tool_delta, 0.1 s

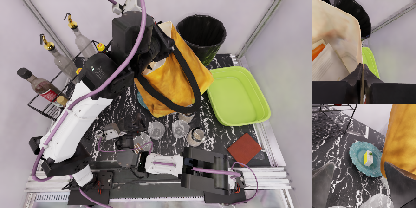R -128 596 219, -16 -4 99, 88 -45 12, 86. L 37 316 364, 41 23 89, 72 -67 -16, 3. Camera 780, -2 90 43, 100 2 0

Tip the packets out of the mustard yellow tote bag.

R500476551495499497500 L527528460497513486497
